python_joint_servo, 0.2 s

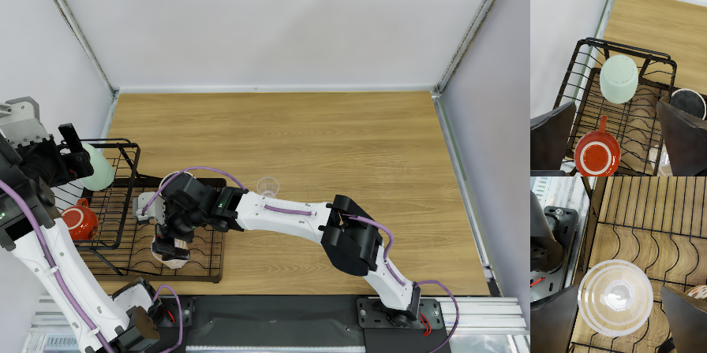R joints 69 125 104 -18 -26 -18, 145 263 142, -16 82 -55, 98 18 -1, 87. L joints 36 58 89 -61 18 11, 222 416 378, 85 23 -47, 26 -96 1, 87. Camera -169 1 969, 51 2 -86, 1 -100 -2
right.servo_j([1.206, 2.174, 1.821, -0.306, -0.452, -0.308])
right.gripper.move(0.087)
left.servo_j([0.629, 1.013, 1.559, -1.072, 0.323, 0.187])
left.gripper.move(0.087)

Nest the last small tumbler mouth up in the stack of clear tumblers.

right.servo_j([1.206, 2.171, 1.822, -0.308, -0.457, -0.307])
